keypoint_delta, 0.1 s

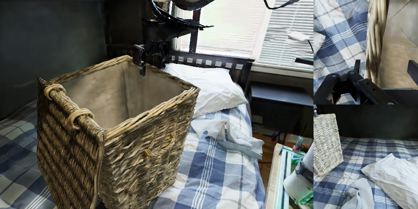R -18 221 584, -8 98 16, -71 6 -71, 71. Camera 734, 0 52 85, 100 -1 0

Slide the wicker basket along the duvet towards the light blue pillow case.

R512522509499499507491500502
